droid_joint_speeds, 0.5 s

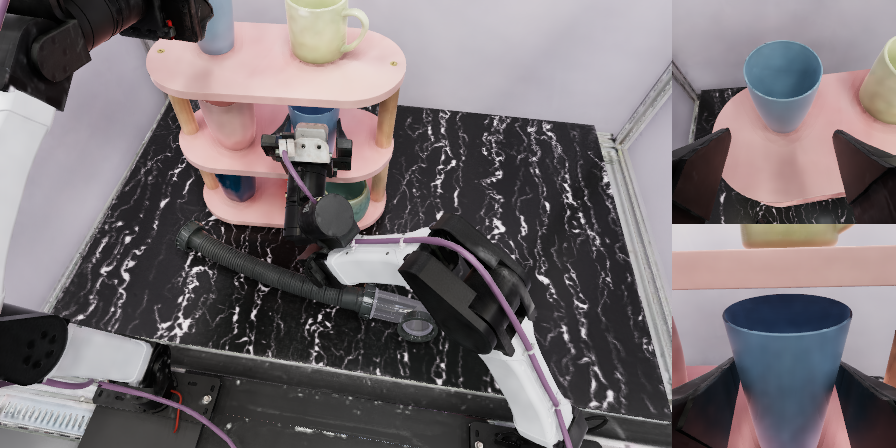R joints 60 129 82 87 48 -31, 393 104 280, 90 8 42, 9 -100 -1, 77. L joints -5 78 106 -40 0 0, 380 275 472, 98 -9 -20, -9 -100 1, 87. Camera -121 -14 767, 55 9 -83, 16 -99 0

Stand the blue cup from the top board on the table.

[0.00, 0.00, -0.01, 0.02, 0.01, -0.01, 0.00, 0.00, 0.00, 0.00, 0.00, 0.00, 0.00, 0.00]
